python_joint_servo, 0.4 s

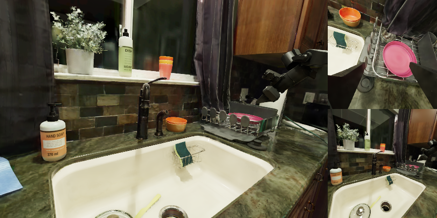R joints -35 116 124 -54 -19 -43, 467 -256 231, 72 -11 -68, 15 -94 30, 85. Camera 158 565 288, 77 -61 -19, -61 -79 8
arm.servo_j([-0.606, 2.021, 2.165, -0.947, -0.331, -0.753])
arm.gripper.move(0.085)

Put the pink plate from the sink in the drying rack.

finish()
